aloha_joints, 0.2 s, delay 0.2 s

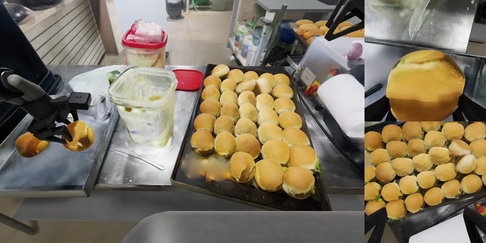R joints -68 70 -33 -102 19 52 -87, 523 -293 348, 21 36 -91, 87 -50 0, 89. L joints -87 82 -95 -95 23 1 -61, 385 362 123, 3 -27 -96, -99 -14 1, 56. Torso joints 709. Base. Camera 65 61 500, 70 0 -71, 0 -100 0
[-1.520, 1.428, -1.664, -1.657, 0.406, 0.016, -1.073, 0.62, -1.195, 1.225, -0.571, -1.776, 0.330, 0.914, -1.515, 0.99, 0.709, 0.000, 0.000, 0.000]

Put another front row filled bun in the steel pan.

[-1.418, 1.374, -1.558, -1.418, 0.388, -0.164, -1.139, 0.59, -1.195, 1.225, -0.571, -1.776, 0.330, 0.914, -1.515, 0.99, 0.709, 0.000, 0.000, 0.000]
